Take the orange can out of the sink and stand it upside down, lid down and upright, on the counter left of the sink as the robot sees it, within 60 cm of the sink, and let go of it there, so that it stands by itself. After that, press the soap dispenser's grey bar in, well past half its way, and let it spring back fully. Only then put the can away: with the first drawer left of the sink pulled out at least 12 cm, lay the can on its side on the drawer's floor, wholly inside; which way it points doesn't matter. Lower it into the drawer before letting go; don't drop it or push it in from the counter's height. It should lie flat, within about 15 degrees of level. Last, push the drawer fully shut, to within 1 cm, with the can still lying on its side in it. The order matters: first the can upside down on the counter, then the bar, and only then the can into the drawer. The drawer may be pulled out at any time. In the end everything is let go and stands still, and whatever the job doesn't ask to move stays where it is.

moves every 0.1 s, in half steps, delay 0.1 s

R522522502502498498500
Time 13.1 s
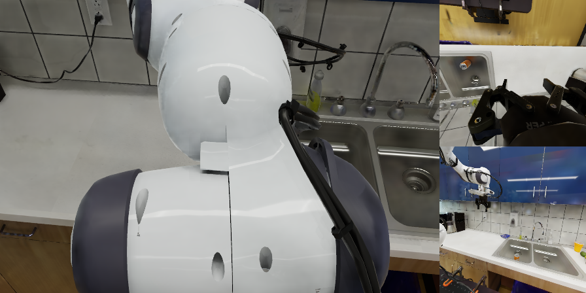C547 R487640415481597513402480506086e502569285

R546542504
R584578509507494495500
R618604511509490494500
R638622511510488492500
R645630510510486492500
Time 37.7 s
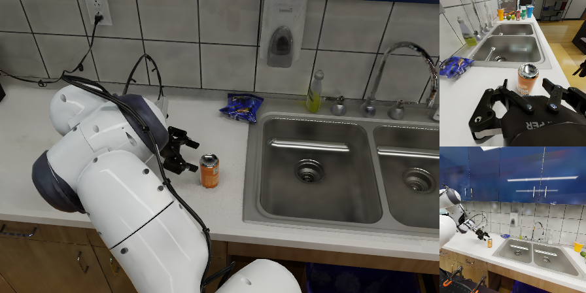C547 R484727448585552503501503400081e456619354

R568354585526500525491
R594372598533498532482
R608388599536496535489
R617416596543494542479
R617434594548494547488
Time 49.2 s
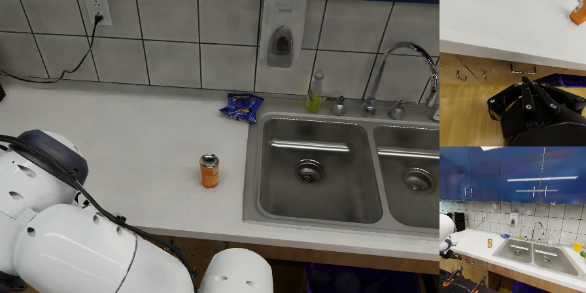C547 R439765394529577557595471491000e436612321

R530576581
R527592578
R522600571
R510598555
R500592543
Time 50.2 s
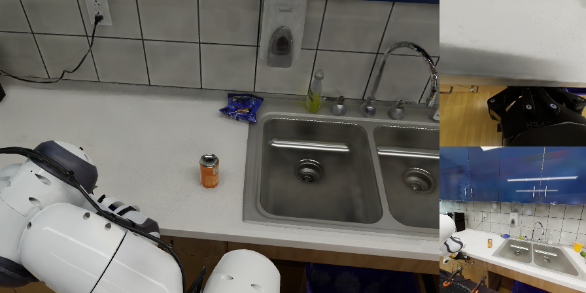C547 R447779410531575558595469490000e433628331

R492530501
R495530495496502501500
R496524489492502499500
R497516481491504496500
R497510473487504496500
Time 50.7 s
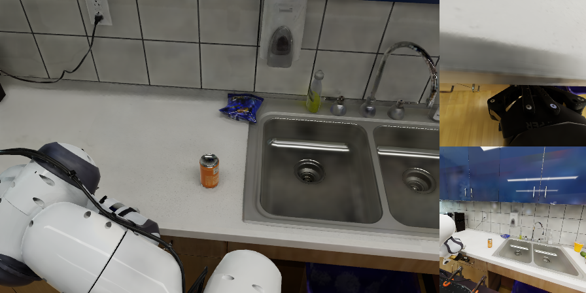C547 R446782409530577557595470490000e433630333

R497508461483504493500
R495508448481504493500
R494508434477506492500
R492508419473506491500
R491508405469508490500
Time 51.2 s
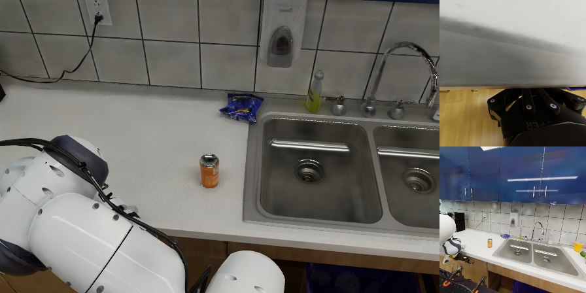C547 R445783408534579552594467488000e436628336

R490510397465508490500
R490510386464510487500
R491510382462510487500
R491510379463508489500
R492510377465508490500
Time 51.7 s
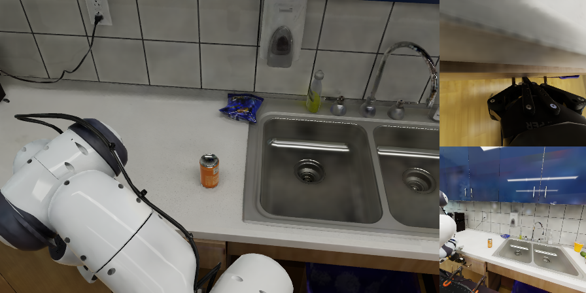C547 R444783398542583538591460487000e441623341

R494508375471506493500
R496508375475504493500
R498506376477504494500
R500506376479504494500
R503504385483502495500
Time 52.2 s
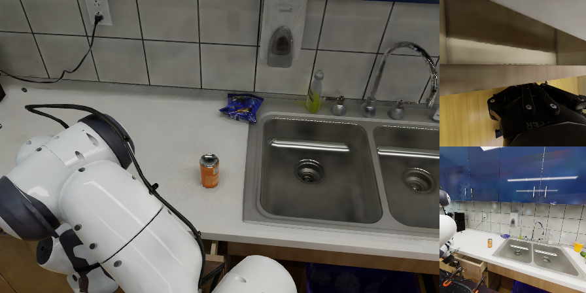C547 R441784383546585526589455488000e444620343

R503502395485500495500
R505502418487500496500
R507502436491500496500
R509500451492502497500
R510500457492502497500
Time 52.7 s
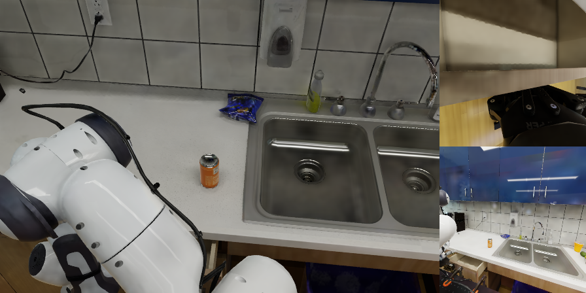C547 R440784375546586523589455490000e443619342

R509500459492502497500
R509500459492502497500
R509500463494500497500
R507498473495498495500
R507496483
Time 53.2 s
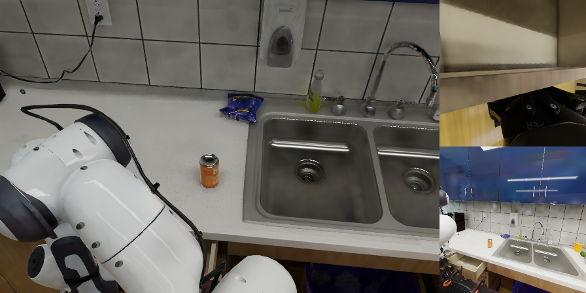C547 R441785372547586521588454489000e443619341

R508496489
R510496492
R510496492
R509496494
R509496497
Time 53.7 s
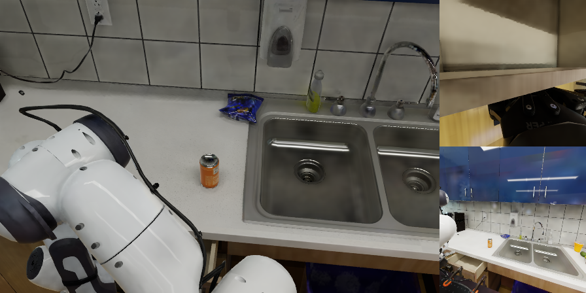C547 R441785370547586520588454491000e443619341

R508496501
R508496501
R508496501
R508496501
R508496501
R508496501
R508496501
R508496501
R508496501
R507486505
R509476508
R502458502
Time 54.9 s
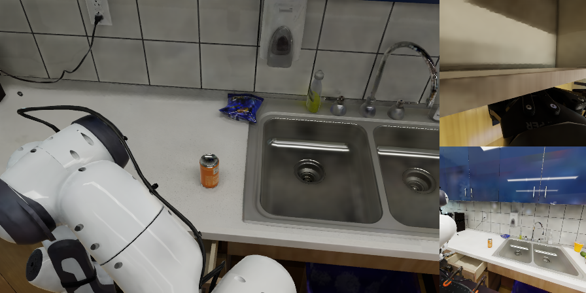C547 R442785369549585520587452491000e443618340

R490442498
R472408495
R457380490501500506500
R454356496502508513500
R457344504501518516500
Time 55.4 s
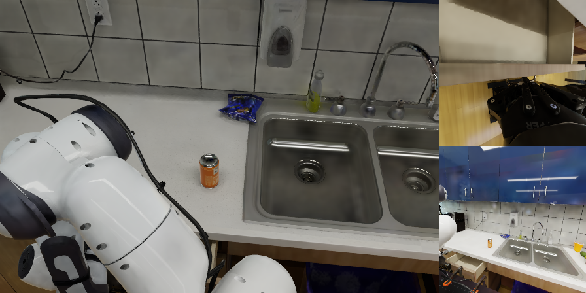C547 R441774366550584519586450491000e447610338

R485362526499536528514
R510388546498552536508
R532416561496564544512
R539436568495568548500
R537446568497570550512
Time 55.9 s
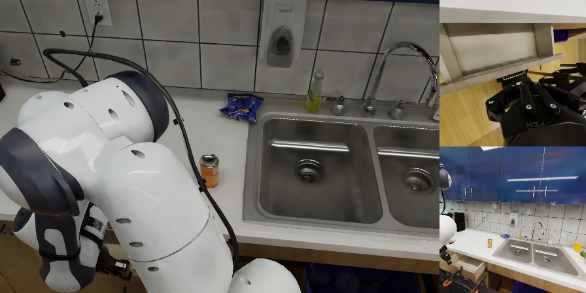C547 R441754368541591505587462468011e462592335

R531448567499570551507
R526448568501570551512
R524444569501570549506
R527442574504570547511
R532440579504570545506
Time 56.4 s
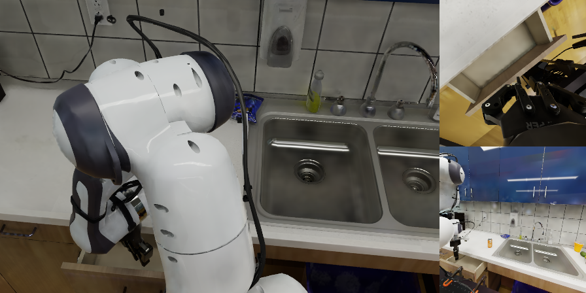C547 R449747376513598486571481432027e481585339

R540440584506568546511
R547440588506568546506
R560438594504568545512
R573438601504566545507
R596434611501562549517
